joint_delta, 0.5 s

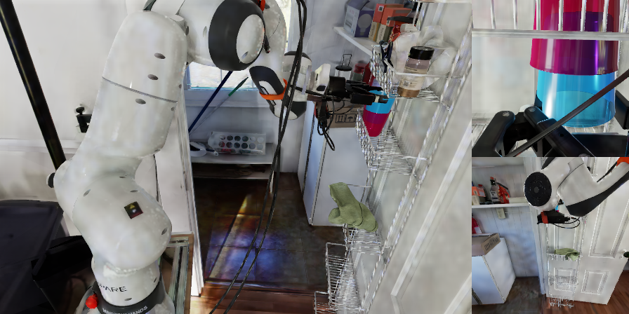R joints 42 28 7 -98 -106 112 127, 668 426 364, 96 -26 -6, 26 97 -2, 71. Camera 179 -369 669, 6 84 -54, 100 -7 1

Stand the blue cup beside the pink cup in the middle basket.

R517453498459461458519460
